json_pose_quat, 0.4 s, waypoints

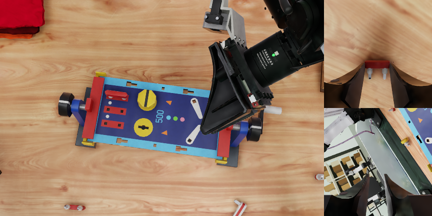R 252 -68 257, -33 78 -53, 22 -48 -85, 24. L 206 376 21, 45 26 -86, 50 -87 0, 41. Camera 148 -1 755, 24 0 -97, 0 -100 0
{"right": {"position": [0.252, -0.068, 0.257], "rotation": [0.477, -0.855, -0.179, 0.095], "gripper": 0.024}, "left": {"position": [0.206, 0.376, 0.021], "rotation": [0.069, -0.930, -0.250, -0.260], "gripper": 0.041}}

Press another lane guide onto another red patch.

{"right": {"position": [0.244, -0.050, 0.245], "rotation": [0.477, -0.856, -0.176, 0.095]}, "left": {"position": [0.203, 0.374, 0.045], "rotation": [0.067, -0.931, -0.249, -0.258], "gripper": 0.000}}
